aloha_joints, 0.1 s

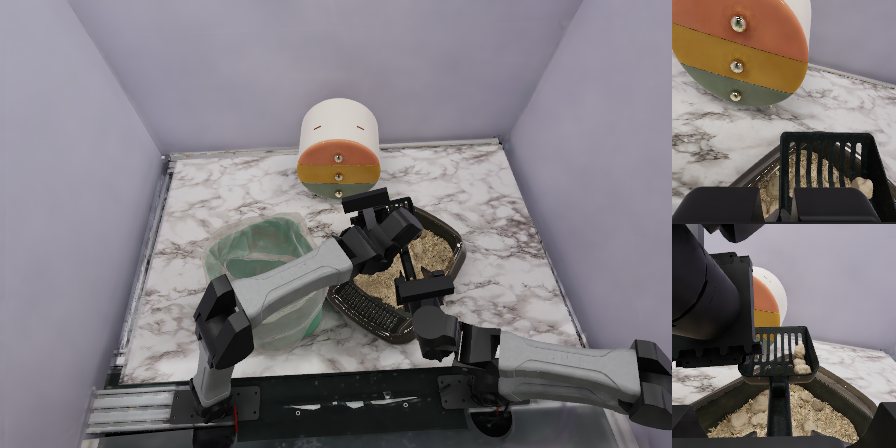R joints 70 48 25 5 65 7, 218 -149 181, 99 7 -12, 9 -99 15, 45. L joints -61 112 103 -39 -43 -55, 323 -84 182, 83 -8 -55, 7 -97 24, 0. Camera -115 25 925, 54 -1 -84, -5 -100 -1
[-1.060, 1.962, 1.790, -0.688, -0.753, -0.961, 0.01, 1.228, 0.829, 0.444, 0.089, 1.141, 0.120, 0.61]

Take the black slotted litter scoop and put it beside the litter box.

[-1.061, 1.963, 1.797, -0.690, -0.752, -0.959, 0.00, 1.214, 0.826, 0.428, 0.100, 1.104, 0.102, 0.60]
